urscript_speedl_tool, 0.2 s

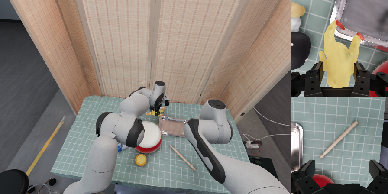R 316 758 364, 2 100 -2, -5 -2 -100, 85. L 123 947 704, 0 100 0, 15 0 -99, 44. Camera 1059, 3 73 68, 100 -4 0

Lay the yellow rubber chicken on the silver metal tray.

speedl(in_tool([0.000, 0.000, 0.000, 0.00, 0.00, 0.00]), a=5) # right
rq_move(0) # right
speedl(in_tool([0.132, 0.067, 0.015, 0.03, -0.01, 0.20]), a=5) # left
rq_move(244) # left
